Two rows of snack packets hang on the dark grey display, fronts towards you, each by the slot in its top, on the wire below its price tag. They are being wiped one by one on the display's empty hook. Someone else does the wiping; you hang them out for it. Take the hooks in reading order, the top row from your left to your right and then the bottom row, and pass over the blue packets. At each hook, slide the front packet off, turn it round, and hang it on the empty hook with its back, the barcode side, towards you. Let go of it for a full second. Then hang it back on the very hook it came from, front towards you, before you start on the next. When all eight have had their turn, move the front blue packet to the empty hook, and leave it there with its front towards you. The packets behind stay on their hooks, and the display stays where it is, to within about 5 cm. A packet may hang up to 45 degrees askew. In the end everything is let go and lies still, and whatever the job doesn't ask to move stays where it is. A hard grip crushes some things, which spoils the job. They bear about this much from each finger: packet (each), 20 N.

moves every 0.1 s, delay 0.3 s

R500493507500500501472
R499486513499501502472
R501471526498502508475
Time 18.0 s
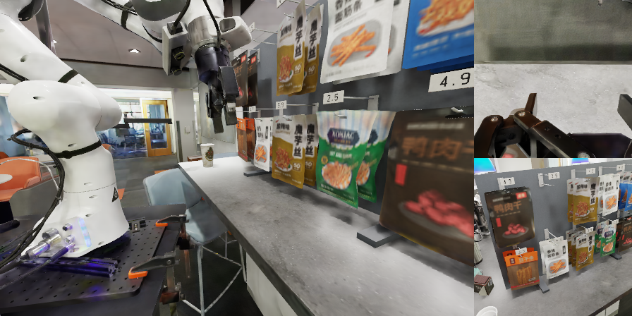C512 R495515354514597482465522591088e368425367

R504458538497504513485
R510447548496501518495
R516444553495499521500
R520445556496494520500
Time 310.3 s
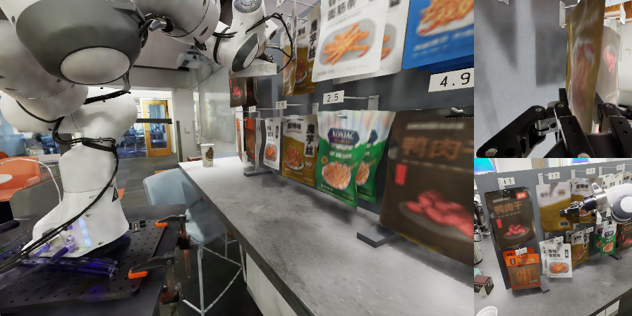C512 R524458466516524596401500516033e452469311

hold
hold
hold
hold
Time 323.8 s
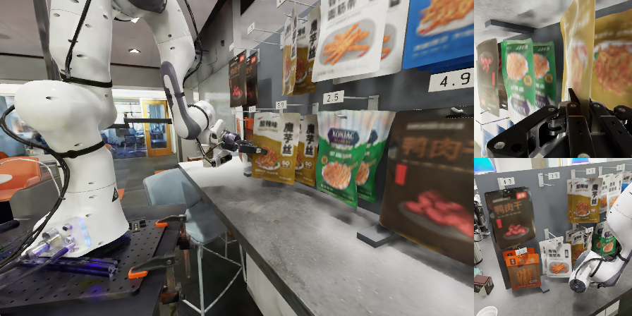C512 R529537426589525462540497592008e434425389

hold
hold
hold
R498499500
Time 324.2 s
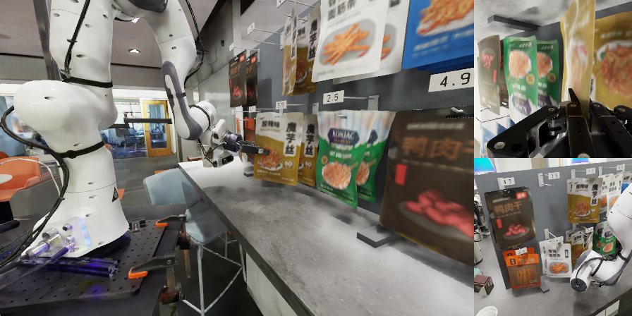C512 R531537424589525461540500592008e435425389

R498499500
R498499500
R498499500
R498499500
R498499501
R499499501
R499498501
R499498501
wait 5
R503499500
R506500501
R510500503
R513501504
R516502505
R517504505
R515506505
R515509505
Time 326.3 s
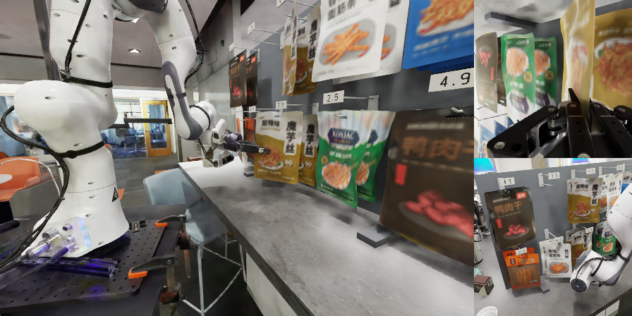C512 R532536425590523462539500592008e435425389

R515511505
R515512505
R515513505
R515514506
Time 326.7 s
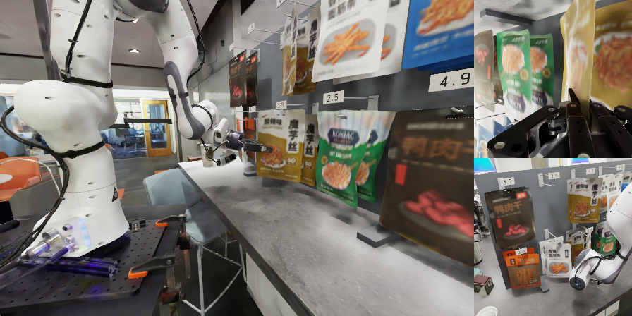C512 R534535426590523462539499592008e436425389

R513513506
R511512505
R510510505
R508509503
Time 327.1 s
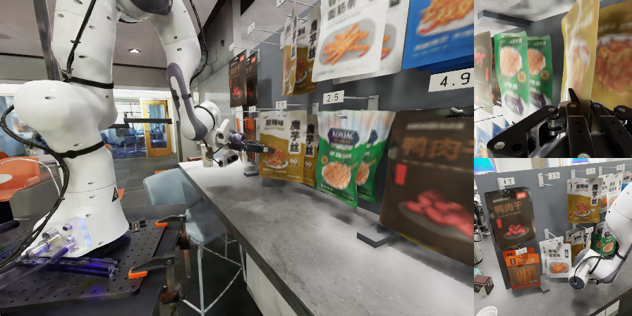C512 R536536426590523462539498592008e438426389

R508508503
R506507502
R505505502
R502503501
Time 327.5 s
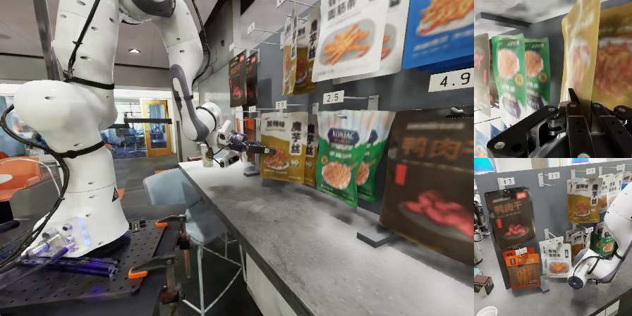C512 R537538427589523462539499592008e441427390

hold
hold
hold
hold
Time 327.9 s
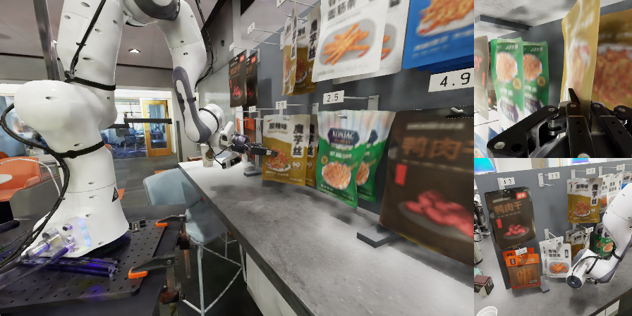C512 R539539427589524461540500592008e443429390

R499499499
R499499499
R499499499
R499499499
R499499499
R499499499
R499499499
R499499499
R499499499
R499499499
R499499499
R499499499
R499499499
R499499499
R499499499501500500526
R500499499501500500526
R500499500501500500524
R500501500501500501514
